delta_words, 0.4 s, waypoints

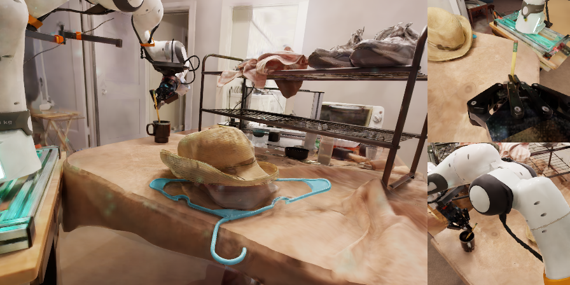R -224 85 939, -16 60 -78, -98 -1 19, 7. Camera 245, 2 23 97, 100 -7 0

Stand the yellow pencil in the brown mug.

R right 2 down 20 away 10 cw 1 tipright 1 close 6
